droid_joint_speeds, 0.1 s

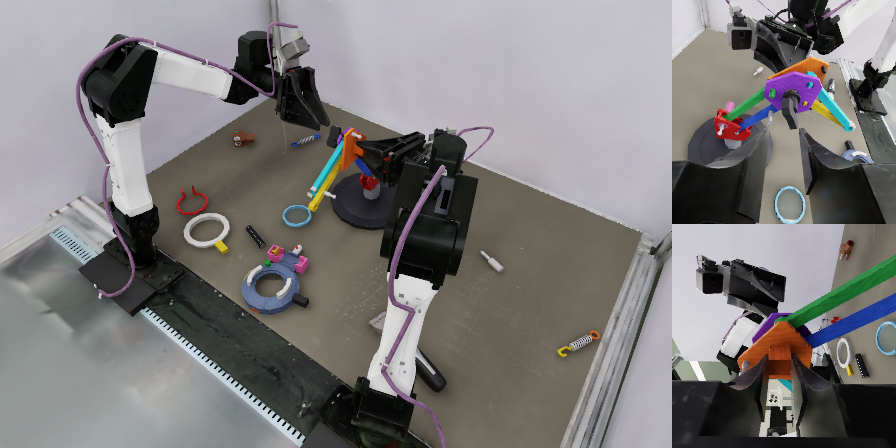R joints 18 109 60 50 -57 89, 378 -9 228, 24 97 0, 1 0 -100, 21. L joints -4 102 68 23 83 -5, 385 109 244, 6 -100 -3, -96 -6 27, 32. Camera -230 -399 776, 54 42 -73, 60 -80 -1

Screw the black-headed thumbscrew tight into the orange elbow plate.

[0.00, 0.00, 0.00, 0.00, 0.00, 0.00, 0.99, -0.03, 0.14, -0.16, 0.90, -0.03, -0.75, 0.63]
